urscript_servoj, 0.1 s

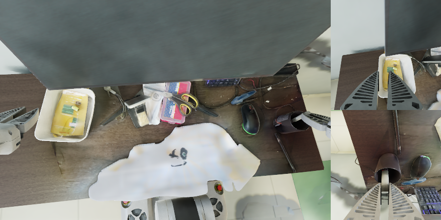R joints -79 -71 13 -110 -78 62 35, 525 -424 127, 55 -1 -83, 0 100 -1, 19. L joints -78 83 162 -100 -95 39 1, 588 438 205, 57 -12 -81, -19 -98 1, 25. Camera 398 158 772, 28 -14 -95, -11 -99 11
servoj([-1.3727, -1.2335, 0.2201, -1.9283, -1.3665, 1.0899, 0.6077]) # right
rq_move(215) # right
servoj([-1.3664, 1.4459, 2.8298, -1.7415, -1.6596, 0.6845, 0.0214]) # left
rq_move(201) # left

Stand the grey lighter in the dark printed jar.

servoj([-1.3849, -1.2201, 0.2133, -1.9286, -1.3929, 1.0770, 0.5881]) # right
rq_move(231) # right
rq_move(199) # left
